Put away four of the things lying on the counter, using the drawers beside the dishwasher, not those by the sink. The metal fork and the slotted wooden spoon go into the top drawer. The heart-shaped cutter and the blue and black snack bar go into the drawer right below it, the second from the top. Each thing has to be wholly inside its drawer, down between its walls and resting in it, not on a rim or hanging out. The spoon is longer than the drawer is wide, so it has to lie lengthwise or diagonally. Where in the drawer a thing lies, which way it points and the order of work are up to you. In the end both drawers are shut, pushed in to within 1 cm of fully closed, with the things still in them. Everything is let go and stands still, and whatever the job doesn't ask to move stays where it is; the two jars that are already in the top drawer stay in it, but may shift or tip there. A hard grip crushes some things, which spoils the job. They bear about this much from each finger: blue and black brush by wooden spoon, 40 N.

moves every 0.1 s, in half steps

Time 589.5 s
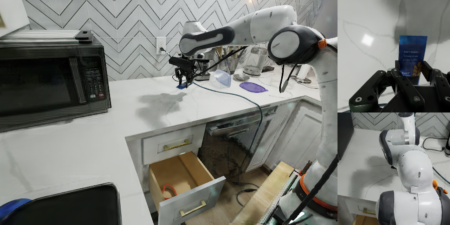C532 R530601488499599510420493559046e601520385

R499496502
R499496504
R499498504
R499500504
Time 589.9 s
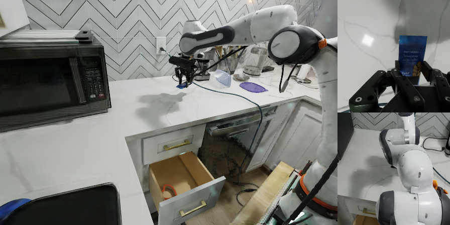C532 R530601488499599510420493559046e601520385

R499502504
R499504504
R499504504
R503504474499490498490
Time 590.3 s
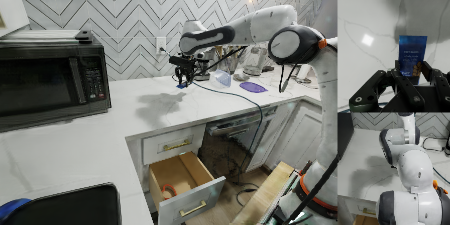C532 R530601488499599510419493559046e601520385

R508506444499480498490
R509506433499480498490
R515500415499478498490
R522496405502474499490
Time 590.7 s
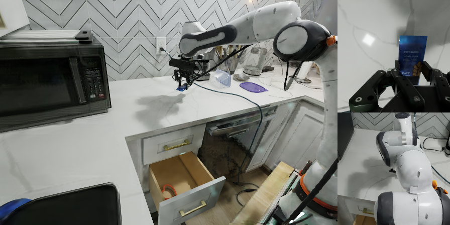C532 R529602480500600508413496549046e603516381

R525498394502472499490
R527498408500478500490
R529500405501478502490
R528500402501476502490
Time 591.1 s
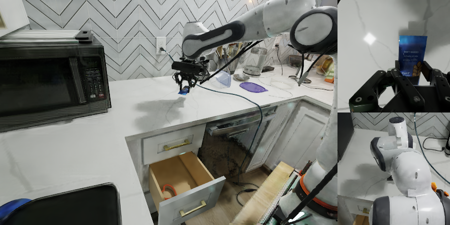C532 R530602468500600507407498537046e606508374

R527502393501472502490
R525502408501478502490
R525500408501478504490
R527500406499476504490
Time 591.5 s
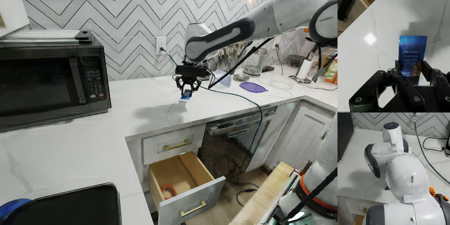C532 R532602455501600505403499524046e609502366

R526500398499474504490
R525500415501480504490
R524498413501478504490
R523498409501476504490
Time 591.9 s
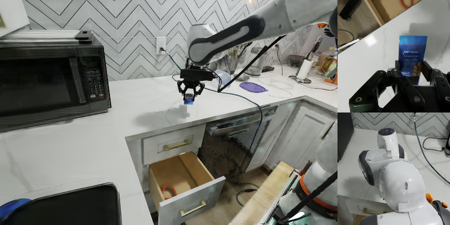C532 R533602444501600504401500513046e612498359

R524500403501474504490
R522498420503480503490
R523498417503478503490
R522498411503476505490
